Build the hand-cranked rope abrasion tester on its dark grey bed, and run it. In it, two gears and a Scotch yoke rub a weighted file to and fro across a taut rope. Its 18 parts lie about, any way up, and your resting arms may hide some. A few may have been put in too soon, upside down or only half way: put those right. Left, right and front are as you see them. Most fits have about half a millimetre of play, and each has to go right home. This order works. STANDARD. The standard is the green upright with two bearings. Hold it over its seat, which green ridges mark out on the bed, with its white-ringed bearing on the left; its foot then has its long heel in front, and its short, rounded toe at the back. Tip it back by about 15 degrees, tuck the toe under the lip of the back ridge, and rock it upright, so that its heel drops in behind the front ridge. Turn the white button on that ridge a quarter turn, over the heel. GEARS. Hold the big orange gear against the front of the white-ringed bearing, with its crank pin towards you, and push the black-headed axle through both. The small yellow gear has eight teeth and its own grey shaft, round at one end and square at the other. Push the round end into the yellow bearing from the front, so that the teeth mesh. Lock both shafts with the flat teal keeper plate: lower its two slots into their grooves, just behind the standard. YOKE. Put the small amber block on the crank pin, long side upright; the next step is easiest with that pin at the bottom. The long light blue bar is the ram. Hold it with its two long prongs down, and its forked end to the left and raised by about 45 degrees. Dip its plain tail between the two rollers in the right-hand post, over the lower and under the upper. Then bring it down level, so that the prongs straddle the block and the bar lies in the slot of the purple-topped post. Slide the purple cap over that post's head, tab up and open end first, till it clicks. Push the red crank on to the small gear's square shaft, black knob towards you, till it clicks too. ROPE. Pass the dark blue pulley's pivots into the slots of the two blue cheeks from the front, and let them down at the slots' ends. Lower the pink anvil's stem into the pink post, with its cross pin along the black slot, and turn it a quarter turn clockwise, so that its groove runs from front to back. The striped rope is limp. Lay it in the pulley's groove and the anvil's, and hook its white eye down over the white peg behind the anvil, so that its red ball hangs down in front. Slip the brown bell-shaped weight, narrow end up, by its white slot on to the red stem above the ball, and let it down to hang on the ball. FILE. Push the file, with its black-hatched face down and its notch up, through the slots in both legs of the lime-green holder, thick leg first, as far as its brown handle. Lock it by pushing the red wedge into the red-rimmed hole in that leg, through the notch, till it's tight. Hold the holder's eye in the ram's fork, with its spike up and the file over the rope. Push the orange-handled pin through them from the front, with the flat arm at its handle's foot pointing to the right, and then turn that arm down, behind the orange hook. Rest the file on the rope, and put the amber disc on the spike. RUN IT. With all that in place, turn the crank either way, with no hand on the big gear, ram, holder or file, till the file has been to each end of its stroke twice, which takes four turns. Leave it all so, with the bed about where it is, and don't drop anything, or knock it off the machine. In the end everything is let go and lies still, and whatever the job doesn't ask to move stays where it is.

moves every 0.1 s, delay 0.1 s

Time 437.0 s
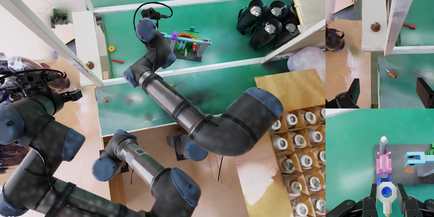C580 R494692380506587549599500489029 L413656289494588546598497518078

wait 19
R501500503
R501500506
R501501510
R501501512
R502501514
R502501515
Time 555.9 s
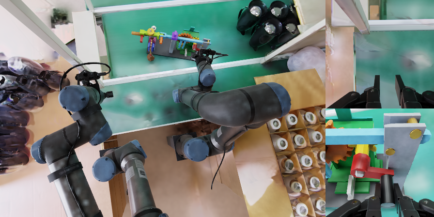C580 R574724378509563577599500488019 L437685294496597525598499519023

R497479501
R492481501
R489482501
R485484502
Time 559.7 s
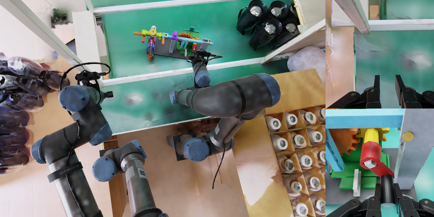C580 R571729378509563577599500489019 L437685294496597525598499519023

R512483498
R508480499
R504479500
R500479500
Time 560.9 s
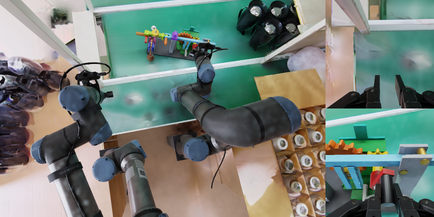C580 R566712379509563577599500489019 L437685294496597525598499519023

R479501503
R480506502
R481510502
R484513502
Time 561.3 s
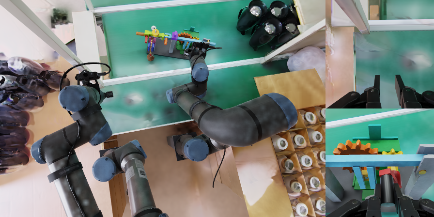C580 R558713380509563577599500489019 L437685294496597525598499519023

R486516502
R490519501
R492520500
R497517499
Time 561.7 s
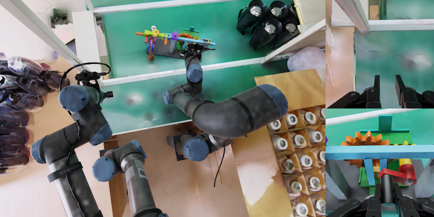C580 R554719380509563577599500489019 L437685294496597525598499519023

R500514499
R501508499
R500505499
hold
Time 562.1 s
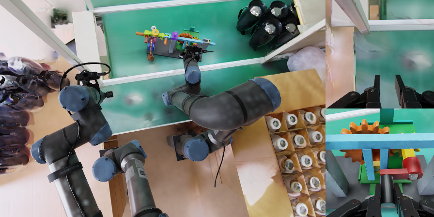C580 R554723380509563577599500489019 L437685294496597525598499519023

hold
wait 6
R500504500
R500508500
R504514500
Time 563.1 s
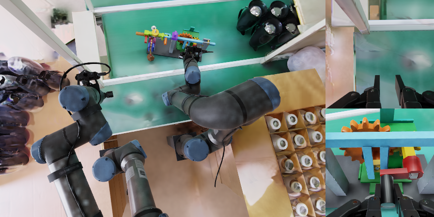C580 R554724380509563577599500489019 L437685294496597525598499519023

R507517499
R511517499
R513516498
R516512498
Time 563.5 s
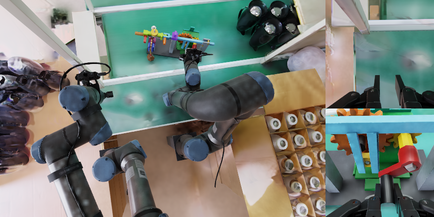C580 R558730380509563577599500488019 L437685294496597525598499519023

R518510497
R520506497
R521503497
R521499497
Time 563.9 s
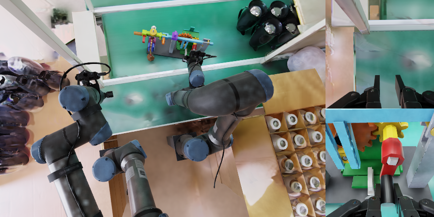C580 R564732379509563577599500488019 L437685294496597525598499519023

R520496497
R519491497
R517488498
R514484498
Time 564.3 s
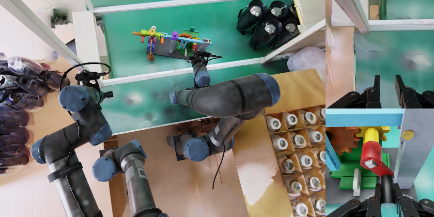C580 R571730378509563577599500489019 L437685294496597525598499519023

R512482499
R508479499
R505478500
R500477501
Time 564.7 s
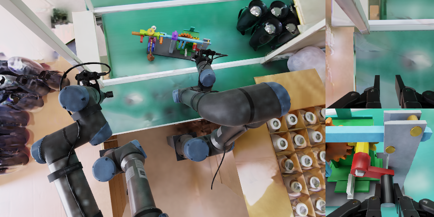C580 R574723377509563577599500489019 L437685294496597525598499519023

R497477502
R492479502
R489480502
R485483502
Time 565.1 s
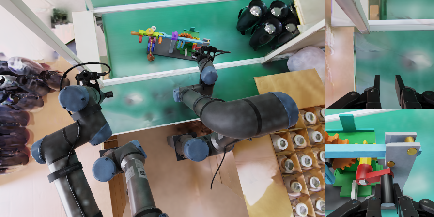C580 R572716378509563577599500488019 L437685294496597525598499519023

R483484503
R481489503
R480492503
R479497503
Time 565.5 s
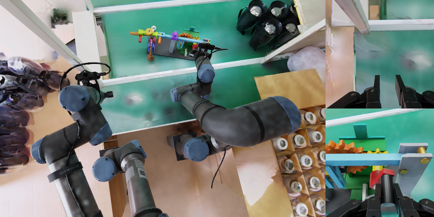C580 R566712379509563577599500488019 L437685294496597525598499519023

R479501503
R480505503
R481508503
R483512503
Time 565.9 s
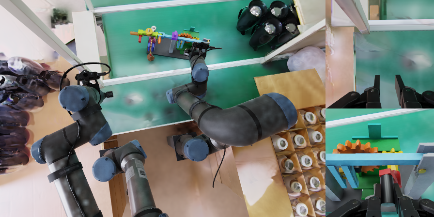C580 R559714379509563577599500489019 L437685294496597525598499519023

R485515502
R490518502
R492519501
R497520501
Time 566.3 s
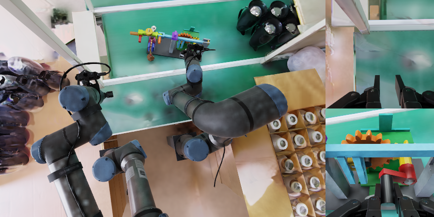C580 R555719380509563577599500489019 L437685294496597525598499519023

R499520500
R505520499
R507520499
R512518498
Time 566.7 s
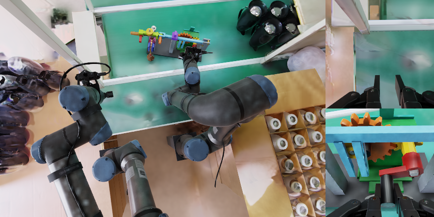C580 R555727380509563577599500488019 L437685294496597525598499519023

R514516498
R517512498
R518510498
R516505498
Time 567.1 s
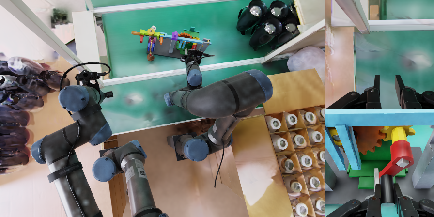C580 R561732379509563577599500488019 L437685294496597525598499519023

R513502498
R506500499
R503500499
hold
